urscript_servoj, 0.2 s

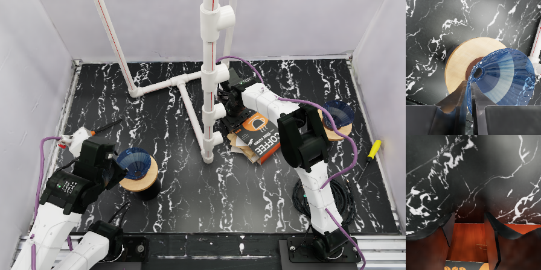R joints 29 134 107 -48 -4 -10, 421 -60 22, 21 20 -96, 66 -75 -1, 35. L joints -21 40 51 -64 -20 -54, 176 269 199, 66 11 -74, 52 -78 35, 5. Camera -171 20 976, 50 2 -86, 1 -100 -2
servoj([0.5120, 2.3380, 1.8729, -0.8329, -0.0775, -0.1792]) # right
rq_move(155) # right
servoj([-0.3700, 0.7057, 0.8964, -1.1098, -0.3420, -0.9376]) # left
rq_move(241) # left

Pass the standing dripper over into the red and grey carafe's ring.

servoj([0.5162, 2.2291, 1.7494, -0.7892, -0.1110, -0.2913]) # right
rq_move(153) # right
servoj([-0.3499, 0.6808, 0.8706, -1.0724, -0.3120, -0.9121]) # left
rq_move(255) # left
